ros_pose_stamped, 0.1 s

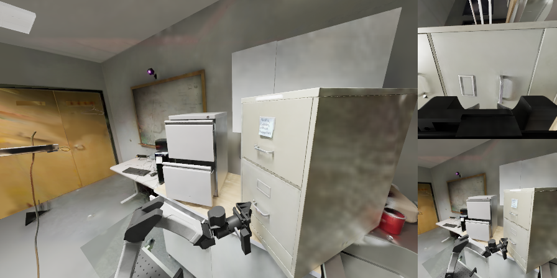R 459 -352 254, 78 -61 10, 8 -6 -99, 42. Camera -88 -501 730, 81 54 -23, 54 -84 -5
pose: {position: {x: 0.4591, y: -0.3519, z: 0.2539}, orientation: {x: -0.294, y: 0.603, z: -0.668, w: 0.324}}
gripper: {position: 0.0420}

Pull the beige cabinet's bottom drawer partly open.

pose: {position: {x: 0.4650, y: -0.3579, z: 0.2344}, orientation: {x: -0.296, y: 0.595, z: -0.668, w: 0.334}}
gripper: {position: 0.0416}
